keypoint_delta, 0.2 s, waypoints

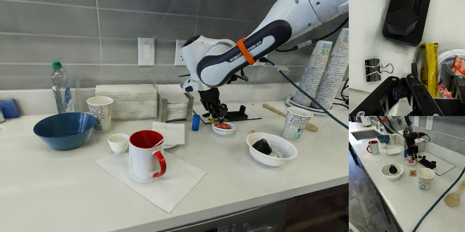R 212 362 750, 45 88 16, 49 -9 -87, 35. Camera 395, 3 44 90, 100 -8 0

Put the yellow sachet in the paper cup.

R504502494500500498496503506
